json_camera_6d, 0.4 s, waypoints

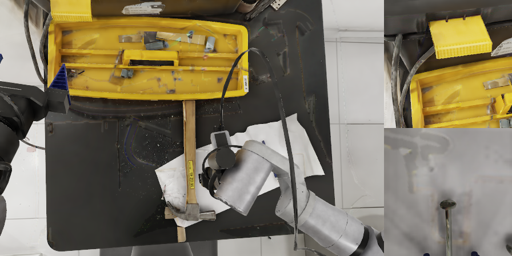R 74 129 841, -11 10 99, 98 -16 12, 30. L -273 -109 540, 6 -78 62, 99 14 8, 103. Camera 847, 11 -6 -99
{"right": {"position": [0.074, 0.129, 0.841], "rotation": [-0.167, -0.983, 0.077, 0.980, -0.157, 0.121], "gripper": 0.030}, "left": {"position": [-0.273, -0.109, 0.540], "rotation": [0.154, -0.610, -0.777, 0.986, 0.144, 0.083], "gripper": 0.103}}

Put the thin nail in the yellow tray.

{"right": {"position": [0.074, 0.128, 0.841], "rotation": [-0.169, -0.983, 0.077, 0.980, -0.159, 0.122], "gripper": 0.000}, "left": {"position": [-0.273, -0.109, 0.540], "rotation": [0.154, -0.610, -0.777, 0.986, 0.144, 0.083], "gripper": 0.103}}
